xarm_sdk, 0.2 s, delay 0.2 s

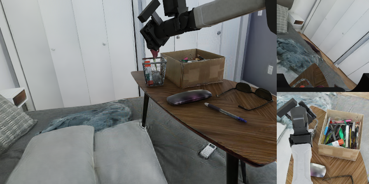R 688 174 178, 94 27 -23, 35 -75 56, 45. Camera -58 474 304, 88 -26 -39, -31 -95 -6
arm.set_servo_cartesian([687.6, 173.8, 177.7, 111.9, -52.9, 88.3])
arm.set_gripper_position(522)

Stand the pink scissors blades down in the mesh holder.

arm.set_servo_cartesian([689.5, 168.2, 151.4, 114.5, -54.8, 86.3])
arm.set_gripper_position(458)
